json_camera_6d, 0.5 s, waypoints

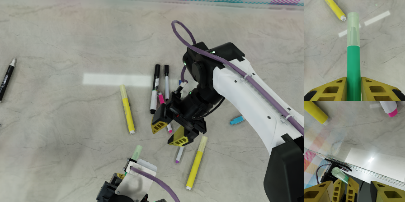R 29 79 688, -61 65 46, 78 57 24, 41. L -58 179 655, 1 -30 95, 89 44 13, 14. Camera 755, 0 -35 -94
{"right": {"position": [0.029, 0.079, 0.688], "rotation": [0.103, -0.506, 0.856, 0.783, 0.572, 0.244], "gripper": 0.041}, "left": {"position": [-0.058, 0.179, 0.655], "rotation": [0.456, -0.847, -0.274, 0.890, 0.436, 0.133], "gripper": 0.014}}

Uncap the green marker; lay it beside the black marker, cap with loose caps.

{"right": {"position": [0.004, 0.091, 0.671], "rotation": [0.003, -0.511, 0.859, 0.770, 0.550, 0.324], "gripper": 0.041}, "left": {"position": [-0.036, 0.159, 0.638], "rotation": [0.514, -0.797, -0.317, 0.853, 0.513, 0.093], "gripper": 0.000}}
